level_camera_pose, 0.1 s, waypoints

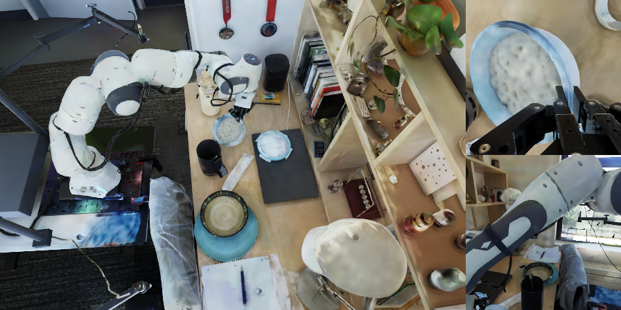R 25 1148 778, -13 99 -8, 82 15 56, 13. Camera 1273, 0 89 46, 100 0 0
R506787445487599492582515556013

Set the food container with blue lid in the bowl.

R507787445488599492582514556000
